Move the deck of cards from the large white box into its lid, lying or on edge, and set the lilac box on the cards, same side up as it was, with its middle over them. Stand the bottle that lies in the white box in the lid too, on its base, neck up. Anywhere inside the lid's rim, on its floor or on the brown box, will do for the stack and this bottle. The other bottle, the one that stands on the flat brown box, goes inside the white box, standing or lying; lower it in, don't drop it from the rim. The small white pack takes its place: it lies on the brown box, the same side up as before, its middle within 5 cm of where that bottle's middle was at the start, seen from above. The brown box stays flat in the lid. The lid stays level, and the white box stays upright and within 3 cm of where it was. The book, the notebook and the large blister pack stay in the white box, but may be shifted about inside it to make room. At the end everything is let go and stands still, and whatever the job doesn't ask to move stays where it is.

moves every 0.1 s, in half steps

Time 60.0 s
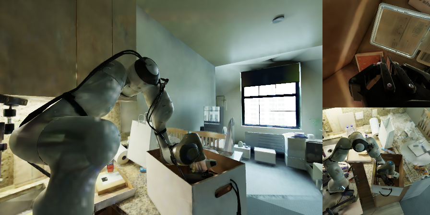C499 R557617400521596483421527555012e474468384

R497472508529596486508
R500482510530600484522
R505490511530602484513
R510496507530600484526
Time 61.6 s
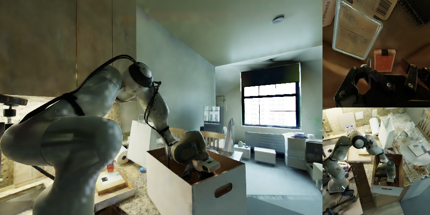C499 R562614402525596490538500593081e467472390

R506508502
R502506501
hold
hold
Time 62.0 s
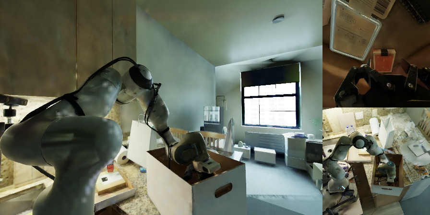C499 R563615402526596489539500592081e467474391

hold
hold
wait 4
R502516497502498501500
R506532492502494501500
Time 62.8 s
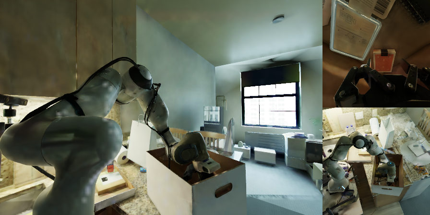C499 R562615402525596489539501592081e467474392

R508544491502494501500
R517552490501494498500
R522546493501494498500
R523540499499494497500
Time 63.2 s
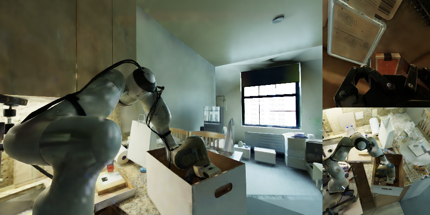C499 R563621400524596489539501592081e470476392

R519528504499494497500
R515520503501494498500
R510520500501494498500
R508518498
